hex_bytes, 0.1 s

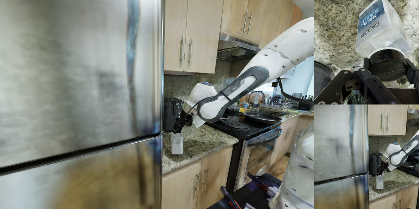R 135 310 605, -30 91 29, -70 0 -72, 55. Camera 484, 0 21 98, 100 0 0

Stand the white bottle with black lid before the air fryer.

800800800800800800D4B
